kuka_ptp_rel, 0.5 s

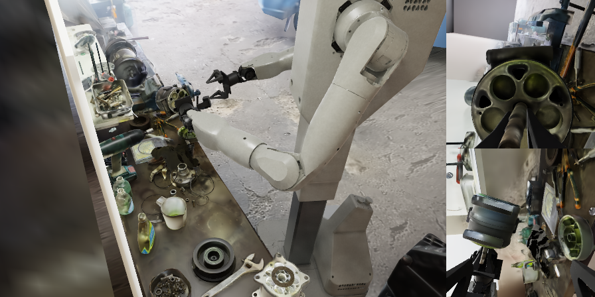R joints 36 -34 -13 102 -117 -30 11, 426 -395 171, 88 45 -17, -16 -7 -99, 90. L joints 30 19 -58 -83 -45 -25 12, 553 -205 231, 23 -95 -20, -24 14 -96, 15. Camera 474 1092 1059, -6 -76 -64, -100 7 0

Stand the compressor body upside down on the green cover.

R: PTP_REL {A1 1.08, A2 1.27, A3 -1.12, A4 0.06, A5 0.79, A6 -0.27, A7 -0.13}
R: GRIP(90.0)
L: PTP_REL {A1 1.97, A2 -2.79, A3 0.40, A4 -2.62, A5 12.10, A6 14.55, A7 22.52}
L: GRIP(0.0)
